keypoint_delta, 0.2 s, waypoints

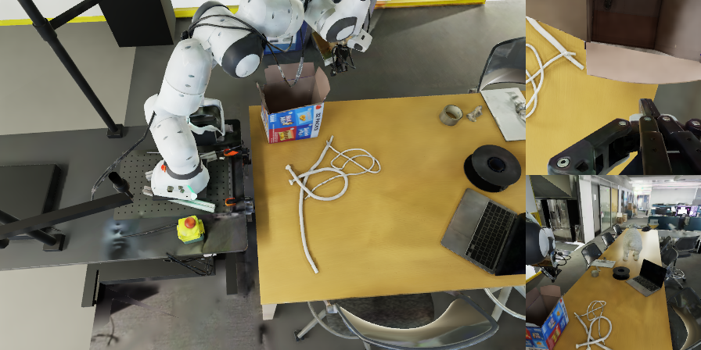R 273 999 960, -5 100 1, -27 -3 96, 1. Camera 1319, 0 89 45, 100 1 0

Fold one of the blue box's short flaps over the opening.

R487524500511500501513501492
